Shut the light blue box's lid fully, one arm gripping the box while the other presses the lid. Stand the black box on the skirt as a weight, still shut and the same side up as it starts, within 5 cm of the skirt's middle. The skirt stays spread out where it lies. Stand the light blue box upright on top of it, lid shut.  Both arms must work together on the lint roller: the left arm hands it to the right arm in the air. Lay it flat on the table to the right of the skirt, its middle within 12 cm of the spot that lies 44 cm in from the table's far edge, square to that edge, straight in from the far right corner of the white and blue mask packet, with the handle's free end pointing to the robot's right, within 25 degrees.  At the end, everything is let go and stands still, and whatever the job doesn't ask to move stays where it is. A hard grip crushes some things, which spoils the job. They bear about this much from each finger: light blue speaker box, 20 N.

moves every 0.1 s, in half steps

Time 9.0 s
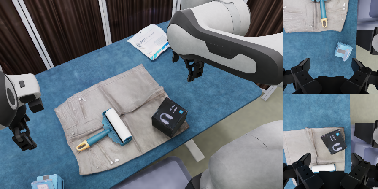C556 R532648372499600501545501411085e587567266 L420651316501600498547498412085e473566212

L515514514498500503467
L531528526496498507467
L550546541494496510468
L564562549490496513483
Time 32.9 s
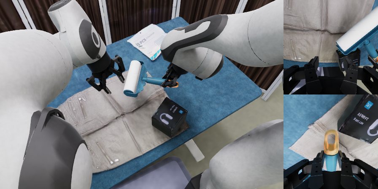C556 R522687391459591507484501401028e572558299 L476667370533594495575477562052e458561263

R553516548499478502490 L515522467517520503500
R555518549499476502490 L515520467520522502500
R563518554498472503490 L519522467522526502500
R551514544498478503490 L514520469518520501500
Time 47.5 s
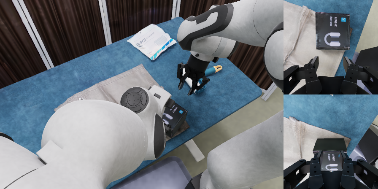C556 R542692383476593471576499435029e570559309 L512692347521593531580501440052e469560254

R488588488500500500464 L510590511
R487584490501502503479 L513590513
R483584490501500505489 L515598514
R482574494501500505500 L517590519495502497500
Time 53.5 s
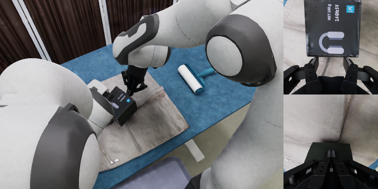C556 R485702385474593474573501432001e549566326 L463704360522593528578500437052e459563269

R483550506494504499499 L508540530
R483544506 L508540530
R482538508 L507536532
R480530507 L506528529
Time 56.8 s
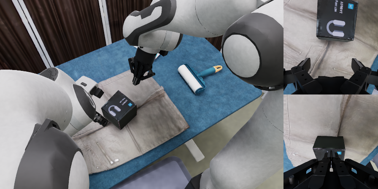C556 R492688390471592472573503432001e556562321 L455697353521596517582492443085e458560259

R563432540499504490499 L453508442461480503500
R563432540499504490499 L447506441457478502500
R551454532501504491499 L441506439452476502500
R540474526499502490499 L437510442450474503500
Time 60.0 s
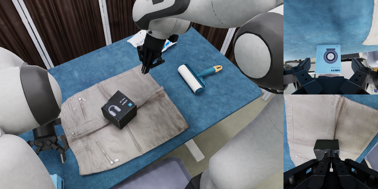C556 R501677396474593472572500431001e560561317 L416712312519558421598497521085e437581295

L484504484496502507500
L484502484496502507500
L489502484497502505500
L493502489
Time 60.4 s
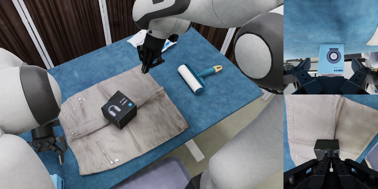C556 R501677396474593473572500431001e560561317 L414712310517558420598499520085e437581295

L498502492
hold
hold
hold
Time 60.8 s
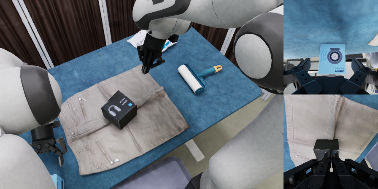C556 R501677396474593472572500431001e560561317 L414713309516557420598500520085e437581295

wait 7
L503502495500498500500
L507504488500496500500
L510508480
L511510474500494500500
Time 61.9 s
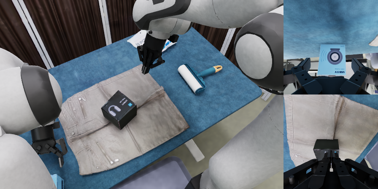C556 R501677396474593472572500431001e560561317 L414713308516557420598500520085e437581295

L512508472
L512506472
L512502472
L512500472
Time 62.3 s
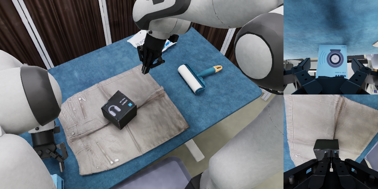C556 R501677396474593473572500431001e560561317 L415715304517556419598501521085e437581295

L511498478
L510494480
L508492482
L510492480
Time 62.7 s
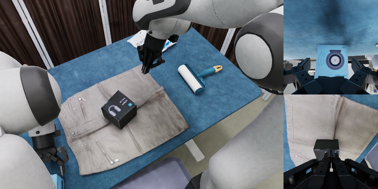C556 R501677396474593473572500431001e560561317 L416717302517556419598500521085e437581295

L507490484
L507490484
L507490484
L505490487
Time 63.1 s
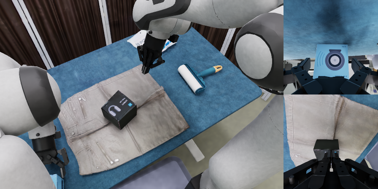C556 R501677396474593473572500431001e560561317 L416717300518556419598500521085e437580294

L503490490
L504490493
L503488495
L502488497
L502488497
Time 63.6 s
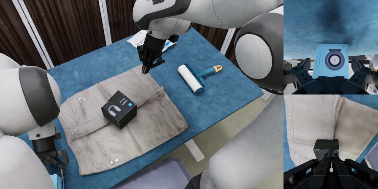C556 R501677396474593473572500431001e560561317 L417717299518556419598500522085e438580294

L502490497
L502492497
L501496498
hold
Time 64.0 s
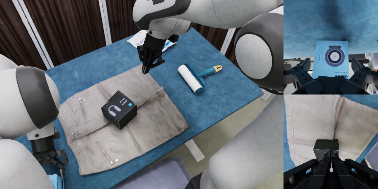C556 R501677396474593473572500431001e560561317 L417715299518558420597500522085e438578292

hold
L502504501
L502504501
L502504501
hold
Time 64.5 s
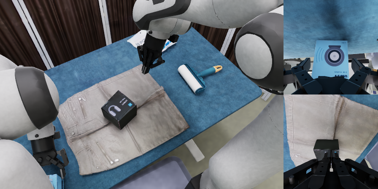C556 R501677396474593473572500431001e560561317 L417715299518558420597500522085e438578292

hold
hold
hold
hold
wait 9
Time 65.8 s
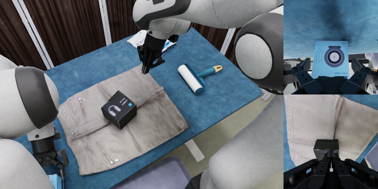C556 R501677396474593473572500431001e560561317 L417716298518557420597500522085e438578292

L498500503
L498500503
L498498503
L498498503500500500481
L498500503500500500481
L499500502500500500482
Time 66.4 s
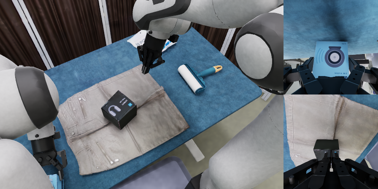C556 R501677396474593473572500431001e560561317 L417716299518558420597500522068e438578292

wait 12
L501490498
L499480497
L508460507498498499500
L513440517498494499500
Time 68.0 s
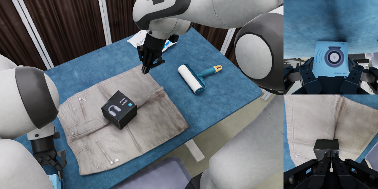C556 R501677396474593473572500431001e560561317 L417715299518557420597500522066e438578292

L529430541500486500500
L548428561503478499500
L557434564505476499500
L564436568505474499500
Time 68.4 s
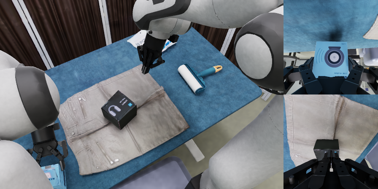C556 R501677396474593473572500431001e560561317 L420708306524556421595501530066e438578292

L566438569505472499500
L563442563504474498500
L562440567504474498500
L566438569504472498500
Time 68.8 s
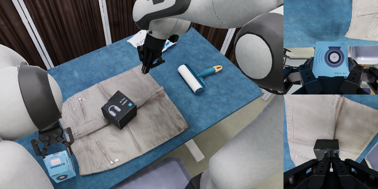C556 R501677396474593473572500431001e560561317 L427703316532557424591502540066e439578292

L562442565504474498500
R497494493501506498499 L562440567504472498500
R494490487502512497499 L565440571504472498500
R491486483503516495499 L561442566503474495500
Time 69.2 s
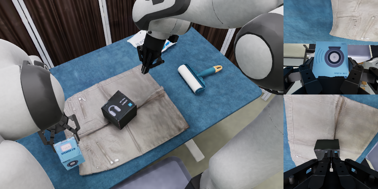C556 R501677396474593473570499429001e561561316 L434697325541557429586502551066e440578292

R490476471506524494499 L561442569503474495500
R487464460507530492499 L564442573502472497500
R489460456509530493499 L561448566502474497500
R488456449509532493499 L564454573502472497500
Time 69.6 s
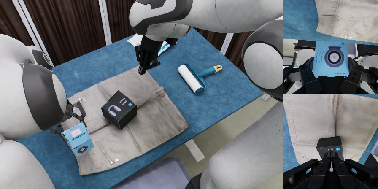C556 R497674392473594478559498420001e562560312 L441691335549558435579502561066e441578292

R489456447510536492499 L566460577503472495500
R494462452508532491499 L562466572503474495500
R494462452508534491499 L563474577500474496500
R495462453509534489499 L566480581500474496500
